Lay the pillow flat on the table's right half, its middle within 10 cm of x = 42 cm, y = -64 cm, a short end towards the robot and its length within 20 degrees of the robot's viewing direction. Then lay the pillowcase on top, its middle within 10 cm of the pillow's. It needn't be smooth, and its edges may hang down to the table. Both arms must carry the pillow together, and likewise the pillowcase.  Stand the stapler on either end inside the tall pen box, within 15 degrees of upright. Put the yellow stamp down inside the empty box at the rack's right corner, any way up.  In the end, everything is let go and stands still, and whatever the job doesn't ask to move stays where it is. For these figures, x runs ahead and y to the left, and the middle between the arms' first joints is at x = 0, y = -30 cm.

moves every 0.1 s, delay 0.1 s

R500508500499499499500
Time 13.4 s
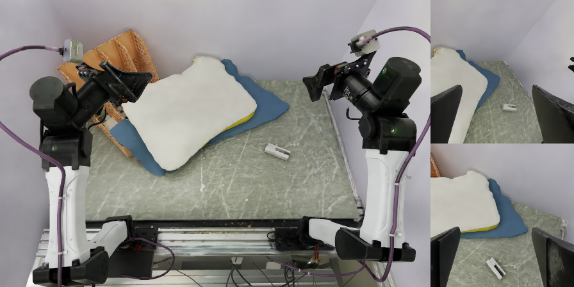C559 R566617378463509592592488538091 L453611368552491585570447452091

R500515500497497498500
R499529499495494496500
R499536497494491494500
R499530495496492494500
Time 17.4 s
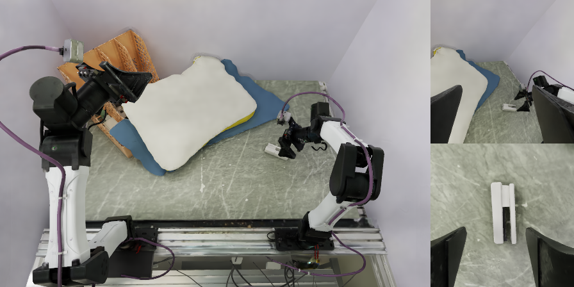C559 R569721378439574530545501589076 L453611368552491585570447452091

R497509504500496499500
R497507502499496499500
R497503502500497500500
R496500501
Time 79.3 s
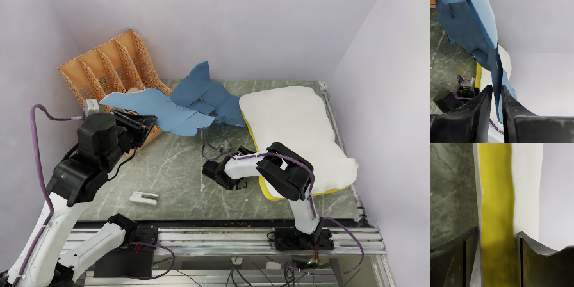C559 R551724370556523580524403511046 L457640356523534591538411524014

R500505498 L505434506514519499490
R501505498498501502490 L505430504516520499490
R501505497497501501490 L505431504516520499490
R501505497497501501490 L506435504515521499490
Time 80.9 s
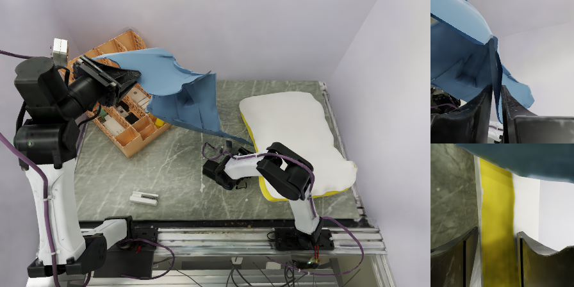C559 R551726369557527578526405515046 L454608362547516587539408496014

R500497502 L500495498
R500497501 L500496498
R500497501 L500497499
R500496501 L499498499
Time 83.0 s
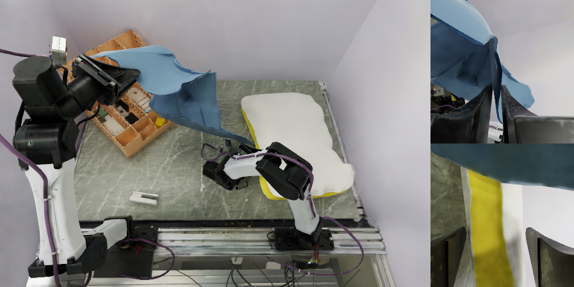C559 R552722371557518580519402509076 L454606362547514587539408494014

R491503486496502506500
R483499476496501505500
R478498468496502504500
R484497464496500503500
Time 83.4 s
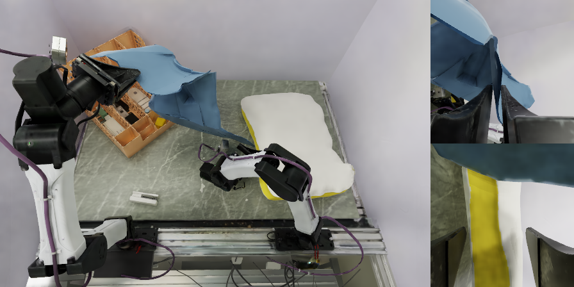C559 R545720368554520582523403508077 L454606362547514587539408494014

R494496462495499503500
R508492466496494506505
R514488470496489509505
R518483474497484512507
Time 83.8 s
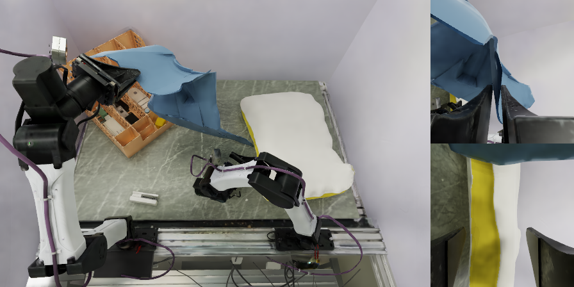C559 R544716358546520587521403511081 L454606362547514587539408494014

R510482480498480514500
R503485486498477513507
R499487489498475509505
R494485492498474507506
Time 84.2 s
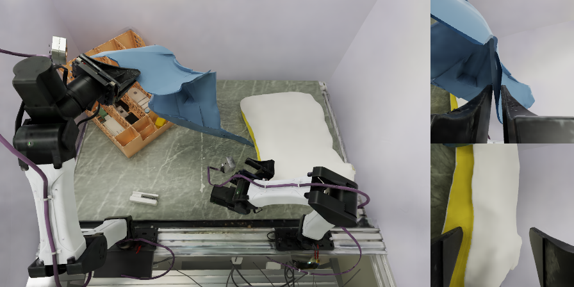C559 R548707352523523595532406514088 L454606362547514587539408494014

R490483495498473507500
R484483497497472508500
R480484499496470509500
R475483501496468510500
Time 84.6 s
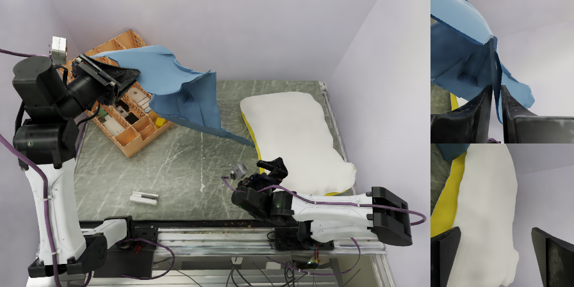C559 R550700350505521598535408518091 L454606362547514587539408494014

R472483501496466509500
R470482503497466509500
R469482503497465509500
R468484502497465509500
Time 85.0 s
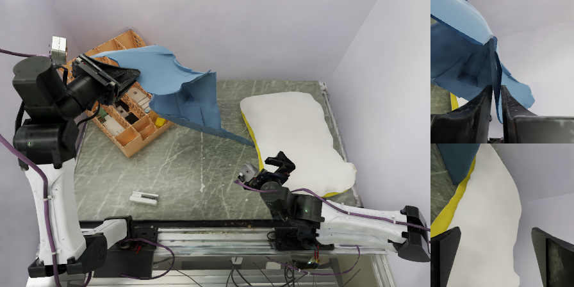C559 R547690350477520595541413528091 L454606362547514587539408494014

R466485500498465509500
R465488498498468507500
R466490496498471506500
R468493495498476505500
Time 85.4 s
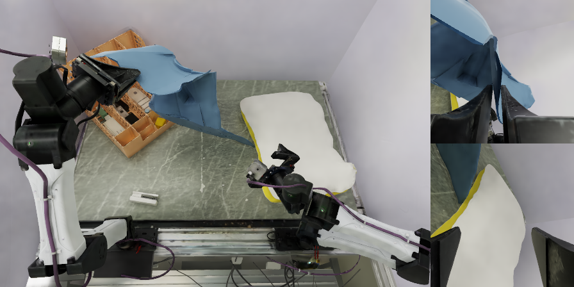C559 R545686351458518589540416536091 L454606362547514587539408494014

R473493494499481505500
R476492494499485505500
R479491495500488505500
R482490496500490505500
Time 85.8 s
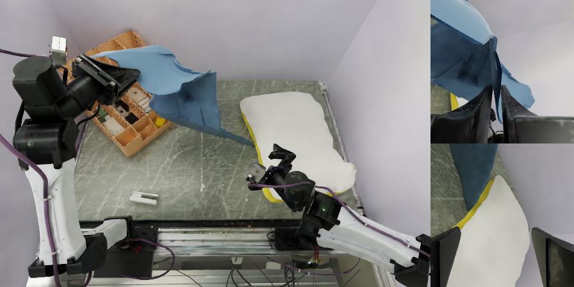C559 R542688350451521585536416541091 L454606362547514587539408494014

R483489496501491506500
R484489497501492506500
R487489498501493506500
R489491498501495504500
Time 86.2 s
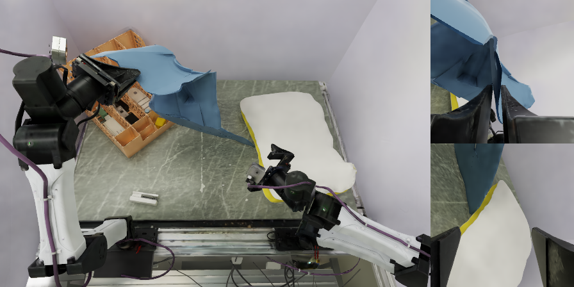C559 R540686349446520582536417543091 L454606362547514587539408494014

R494493499501497503500
R497497500
hold
hold
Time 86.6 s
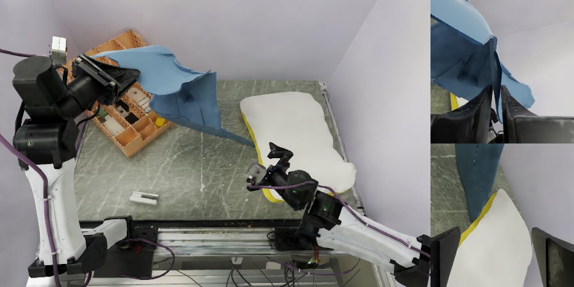C559 R538684349443517581537418543091 L454606362547514587539408494014

R501502500
R501503500
R501503500
R501502500
R501502500
R501503500
R501502500
R502502501
R501503502498498500500
R499503504496495501500
R496504507492490503500
R492504507489484504500
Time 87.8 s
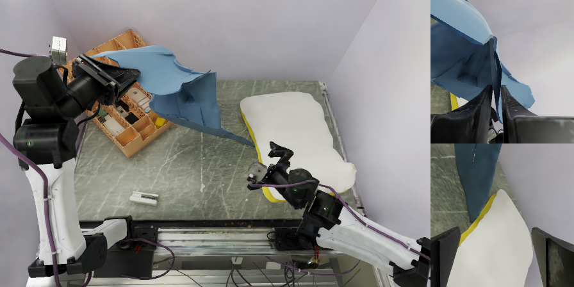C559 R539684351444518581538419544091 L454607362547514587539408494014

R486503507487478506500
R480502504485473508500
R475503501483469509500
R473502498483467510500
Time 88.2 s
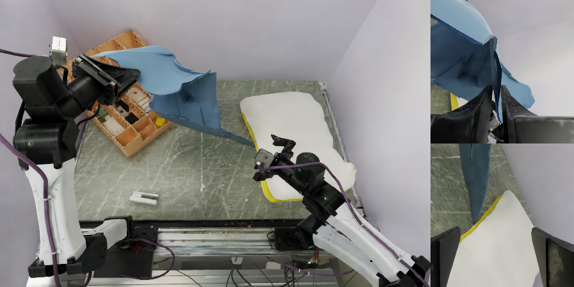C559 R540685357434524571536427558091 L454607362547514587539408494014

R472501496483466511495
R472500494484466511495
R473497492487470511495
R474495492490473509500
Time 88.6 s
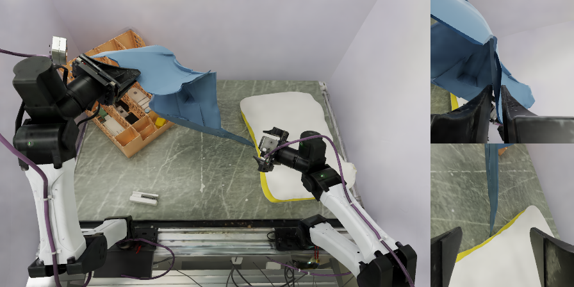C559 R536687361418529550527442577086 L454607362547514587539408494014

R471497493494480507500
R469499497497486505500
R467501500499491504500
R466500502500494503500
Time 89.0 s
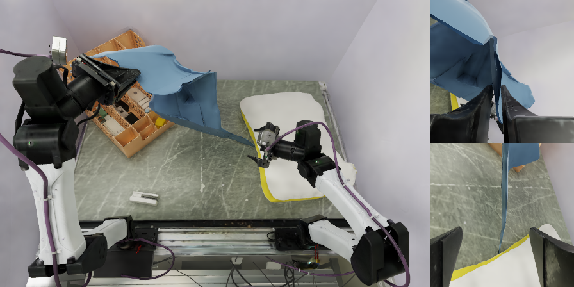C559 R529689360411528536517447583086 L454607362547514587539408494014

R477498503500497503500
R481497506
R484496507500501503500
R482497506
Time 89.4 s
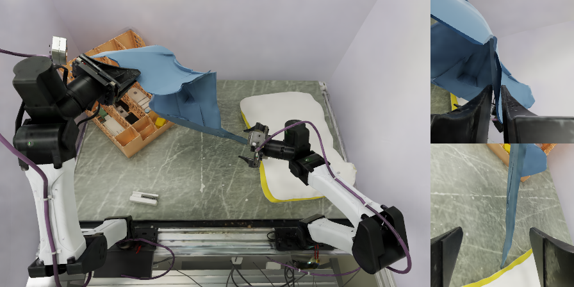C559 R524690362410528534515447583086 L454607362547514587539408494014

R484497504
R487496504
R488494503
R488495503
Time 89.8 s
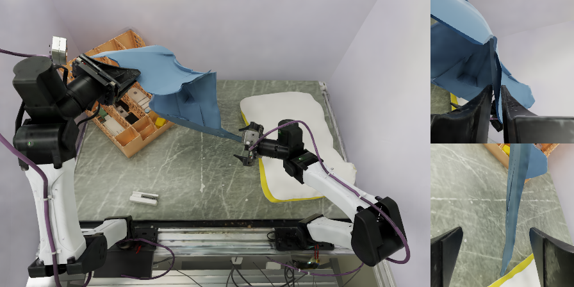C559 R520691363410527535516447583086 L454607362547514587539408494014

R488496502
R488497502
R489497501
R491496500
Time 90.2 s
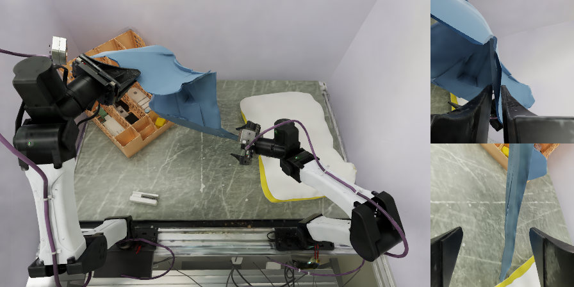C559 R517692365410528535516447583086 L454607362547514587539408494014

R493494500
R495494499500499502460
R495494498499499502460
R495495497499499502460
